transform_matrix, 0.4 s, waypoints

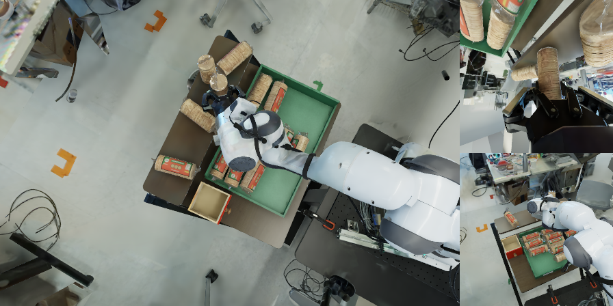R 865 -41 224, 59 -58 -56, 70 71 0, 54. Camera 655 237 1225, 6 -11 -99, -85 -52 0
matrix: -0.402 0.704 0.585 0.865 0.396 0.710 -0.582 -0.041 -0.826 -0.002 -0.564 0.224; gripper: 0.054

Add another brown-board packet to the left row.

matrix: -0.416 0.734 0.537 0.812 0.578 0.669 -0.468 -0.021 -0.702 0.116 -0.702 0.272; gripper: 0.015
